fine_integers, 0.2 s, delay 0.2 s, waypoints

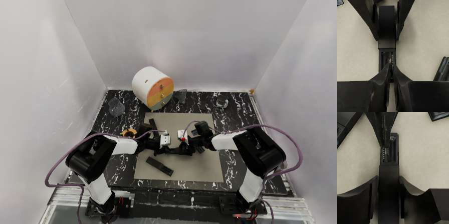R 272 -39 24, 0 87 -50, 100 0 0, 34. L 262 25 35, -1 -89 -46, -100 1 0, 2. Camera -81 8 817, 62 2 -78, -1 -100 -3
27170,-3867,2445,-15816,-15855,-9123,3391,26216,2501,3531,15362,-15574,9423,236

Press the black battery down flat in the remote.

27124,-3869,2442,-15756,-15887,-9096,1792,26877,2866,5232,15519,-15726,9942,176
